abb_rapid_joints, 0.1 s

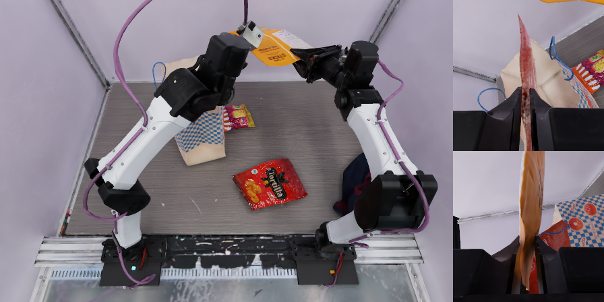R joints -1 88 82 -2 -29 90, 467 -197 387, 87 48 -13, -15 1 -99, 15. L joints -52 112 139 -52 -49 19, 387 31 429, 96 -1 -28, -18 -78 -60, 8. Camera -115 -6 855, 50 1 -87, -1 -100 -1
T_ROB_R: MoveAbsJ [-1.2,88.3,81.5,-1.8,-29.4,90.4], vmax, fine, tool0;
T_ROB_R: g_MoveTo 15.2;
T_ROB_L: MoveAbsJ [-52.3,111.7,139.4,-52.3,-49.1,19.5], vmax, fine, tool0;
T_ROB_L: g_MoveTo 8.2;

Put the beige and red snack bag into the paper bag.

T_ROB_R: g_MoveTo 11.3;
T_ROB_L: MoveAbsJ [-48.8,113.5,139.0,-53.1,-45.6,14.3], vmax, fine, tool0;
T_ROB_L: g_MoveTo 4.0;
